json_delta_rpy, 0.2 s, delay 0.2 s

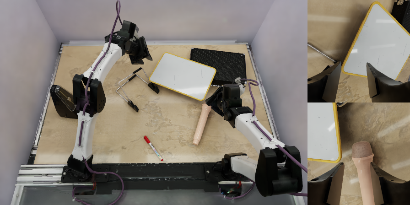R 298 -264 86, 70 0 -71, -44 -79 -43, 46. L 517 47 146, 45 -45 -77, 5 -85 52, 46. Camera -172 12 959, 48 0 -88, -1 -100 0

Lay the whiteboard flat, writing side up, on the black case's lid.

{"right": {"position": {"x": 10.8, "y": -1.9, "z": -2.2}, "rotation": {"roll": 3.9, "pitch": -2.6, "yaw": -0.7}}, "left": {"position": {"x": 7.1, "y": -4.6, "z": -19.2}, "rotation": {"roll": -5.9, "pitch": -0.6, "yaw": -3.5}}}
